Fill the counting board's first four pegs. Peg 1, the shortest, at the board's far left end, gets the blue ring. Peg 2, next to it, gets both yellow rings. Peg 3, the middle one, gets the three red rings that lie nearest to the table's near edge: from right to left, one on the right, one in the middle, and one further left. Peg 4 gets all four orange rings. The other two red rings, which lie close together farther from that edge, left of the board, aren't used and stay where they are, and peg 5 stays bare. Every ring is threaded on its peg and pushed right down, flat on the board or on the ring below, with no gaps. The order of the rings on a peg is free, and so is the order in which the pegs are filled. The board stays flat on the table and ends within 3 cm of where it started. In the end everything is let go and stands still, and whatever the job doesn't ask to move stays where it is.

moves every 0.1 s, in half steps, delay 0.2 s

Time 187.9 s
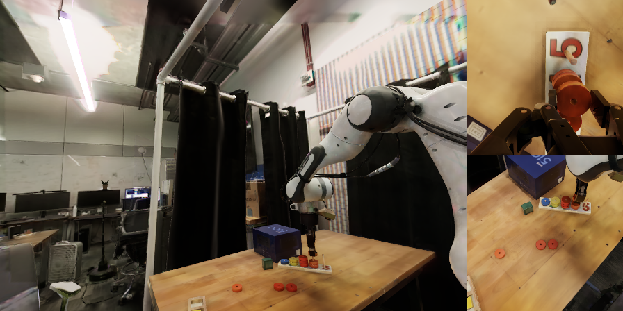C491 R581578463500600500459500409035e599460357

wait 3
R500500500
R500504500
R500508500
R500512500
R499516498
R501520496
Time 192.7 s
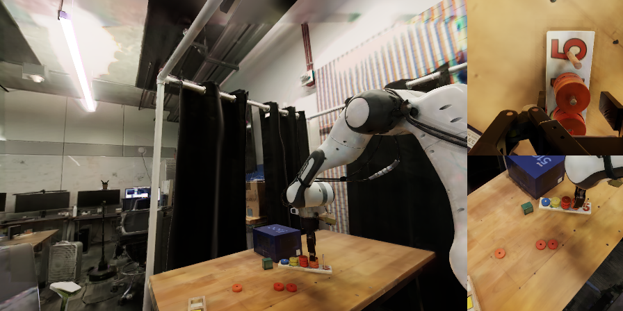C491 R581582463500600500459500409054e599461358

R399466465
R398488463
R426504471
R432512471
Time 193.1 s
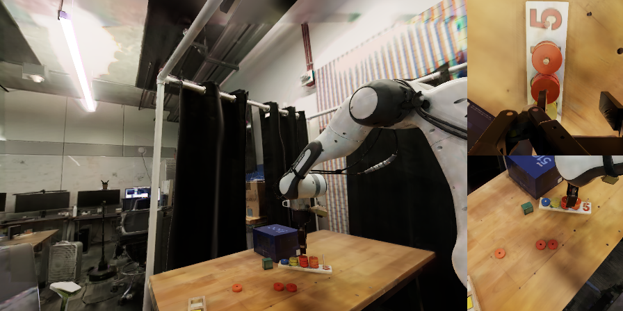C491 R568574459499600501460500408054e598458353

R434514470
R423516470
R435516474
R431516475
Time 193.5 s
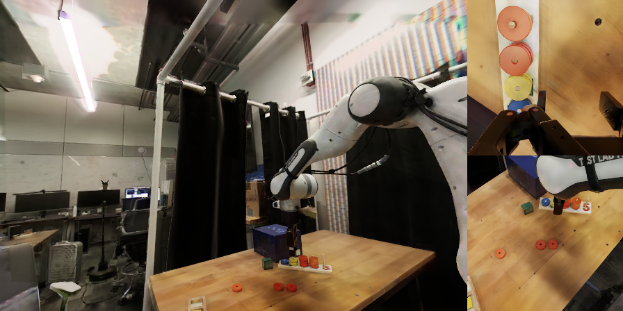C491 R557574455498600500460499408054e595458352

R428518477
R419522477
R432522484
R428522485501502496500
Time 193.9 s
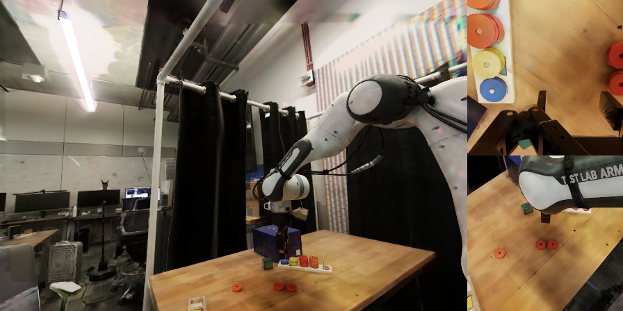C491 R545574449498600499460498408054e593458352

R425522488503502495500
R415522489503502495500
R427520496505502494500
R422520497505502494500
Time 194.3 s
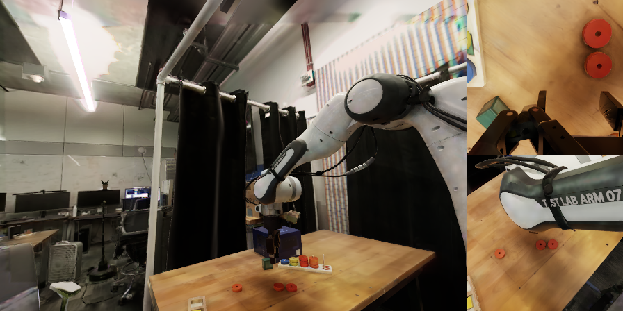C491 R535576444498600498460497408054e590459351

R419522496505504494500
R408522495503504495500
R422522499503504495500
R419522496503502495500
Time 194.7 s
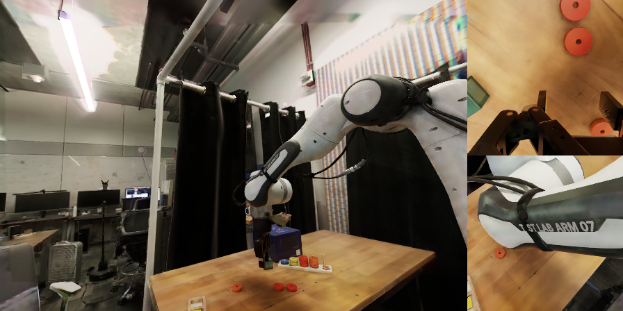C491 R524577440498600498460498408054e587460352

R424522497503502495500
R425522496503502495500
R437520499503504495500
R446522502503504495500
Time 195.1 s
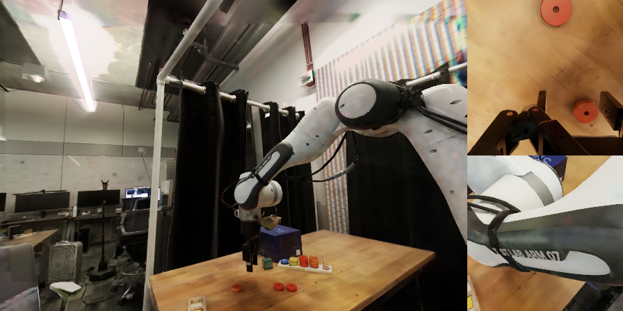C491 R512578437498600498461498408054e583462354

R455520504503504495500
R460520506503502495500
R464520507502502493500
R468518506502502493500
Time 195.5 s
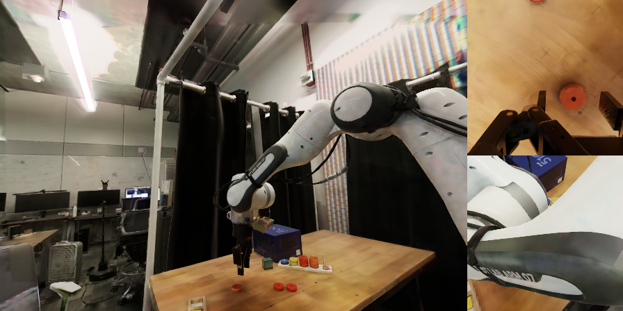C491 R505579434497600498460498408054e580463355

R473518507502504493500
R477520505502504493500
R479522507502502493500
R479524507502502493500
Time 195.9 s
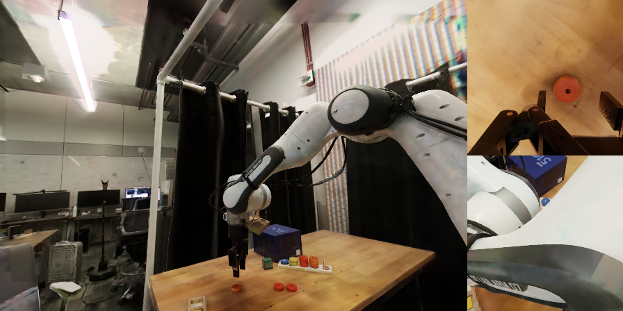C491 R501580434497600499460498408054e578465356

R482522508503502495500
R486518509503502495500
R488516510503502495500
R489514512503504495500
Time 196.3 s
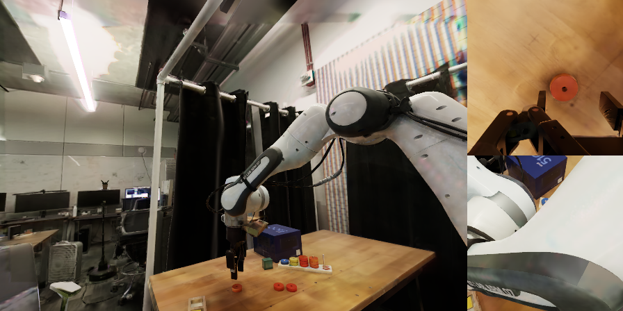C491 R500581433498600498460498408054e577465356

R489514512503504495500
R489514512503502495500
R490514509
R494510506
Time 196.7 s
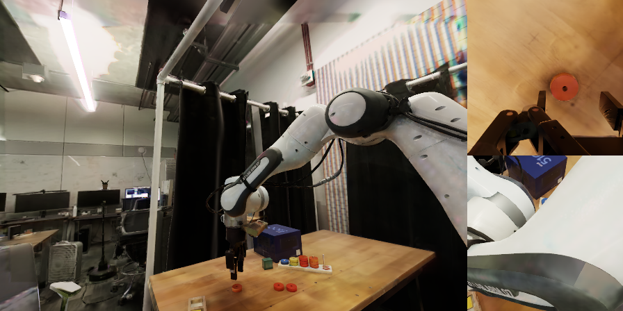C491 R499582433498600499460498408054e577466357

R497504505
hold
R504496501
R506496498
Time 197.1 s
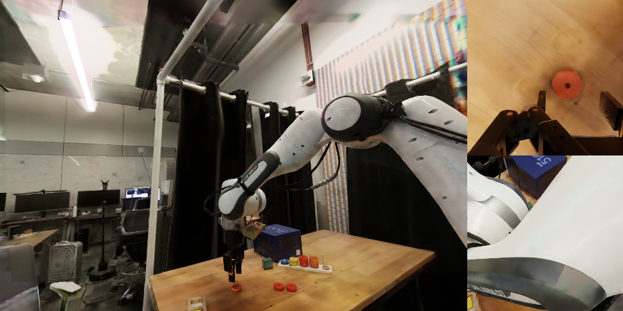C491 R498584434500600499459499409054e575467358

R506496498
R506498498
R506498498
R504498499
R503498497
R503498497
R503498497
R503508497
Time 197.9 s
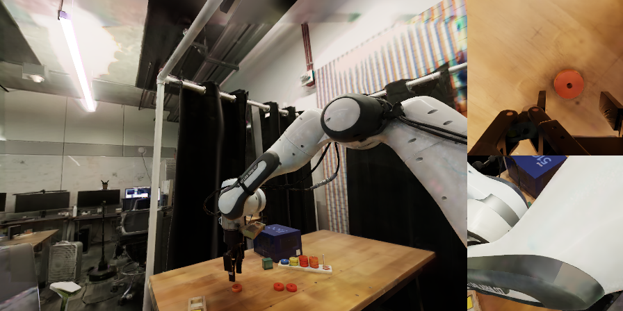C491 R498584435500600499459499409054e575468358

R503518497
R503528497
R503536497
R500538500
R495536504
R493534504
R491534505
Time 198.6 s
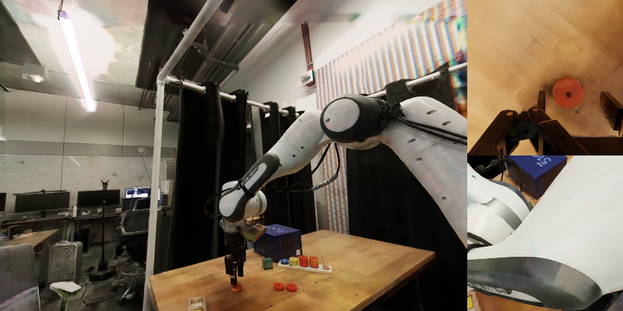C491 R500587434501600498459499409054e575468359

R491532505
R492528507
R492524507
R492524507
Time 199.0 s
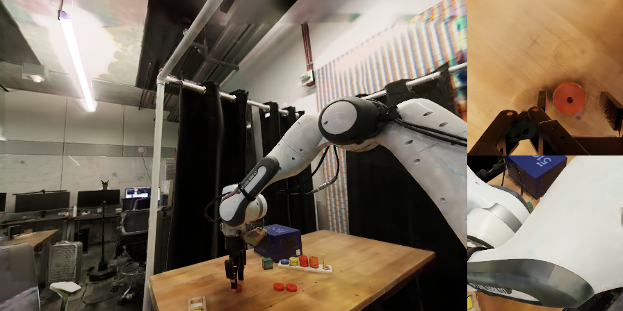C491 R500590433502600498459499409054e574469360

R492520507
R492518507
R492516507
R492514507
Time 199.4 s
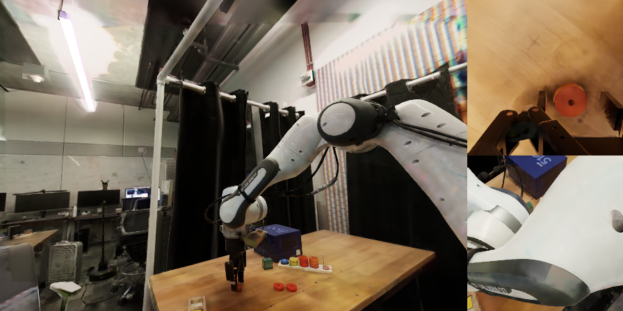C491 R500591433502600498459499409054e574470360

R495512504
R496508501
R498504501
hold
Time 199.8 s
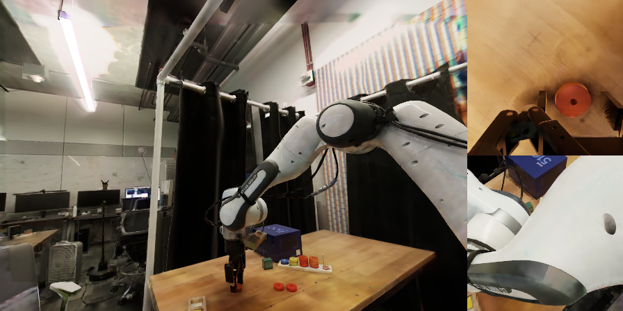C491 R499593434500600499460499409054e574470361

hold
hold
R502498499500502500460
R500498500500502500460
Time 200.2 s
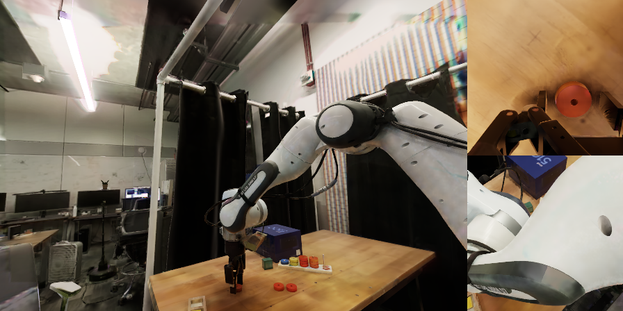C491 R499593434500600499460499408054e573470361

R500498500500500500460
R500498500500500500460
R502498499500500500465
R502498499500500500465
